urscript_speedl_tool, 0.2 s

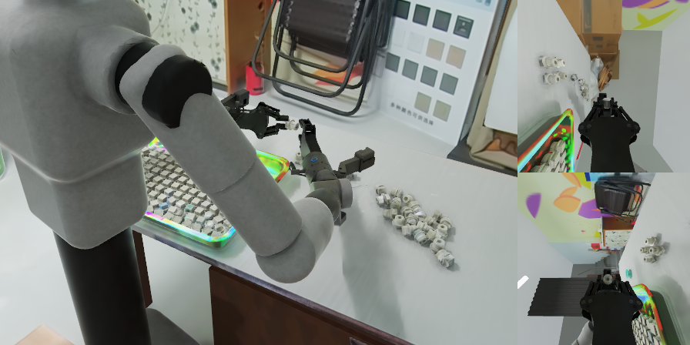R 106 633 1115, -14 0 99, 0 100 0, 34. L 64 632 1153, 99 0 -17, 0 -100 0, 15. Camera 777, 0 56 83, 100 0 0

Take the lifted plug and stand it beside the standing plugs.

speedl(in_tool([-0.034, -0.002, 0.034, 0.00, 0.00, 0.00]), a=5) # right
rq_move(134) # right
speedl(in_tool([0.000, 0.000, 0.000, 0.00, 0.00, 0.00]), a=5) # left
rq_move(229) # left
